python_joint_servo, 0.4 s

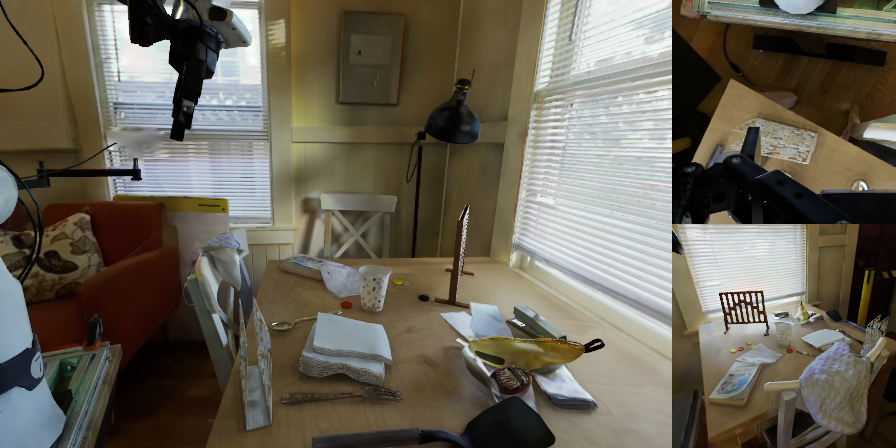R joints 6 -36 17 -129 2 76 13, 253 115 450, -24 -23 -94, -14 97 -20, 88. Camera 263 -510 438, 39 89 -23, 92 -40 2
arm.servo_j([0.105, -0.636, 0.300, -2.243, 0.027, 1.321, 0.223])
arm.gripper.move(0.088)

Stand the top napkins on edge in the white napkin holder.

arm.servo_j([0.093, -0.588, 0.324, -2.259, 0.007, 1.394, 0.260])
arm.gripper.move(0.083)
